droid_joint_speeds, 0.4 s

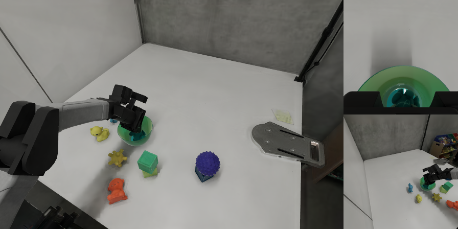R joints 9 155 119 -20 7 10, 586 79 58, 56 -4 -83, -6 -100 1, 23. Camera 224 -302 668, 61 33 -72, 45 -89 -3

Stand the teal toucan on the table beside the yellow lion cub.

[0.02, -0.28, 0.03, -0.26, 0.01, 0.02, 0.83]
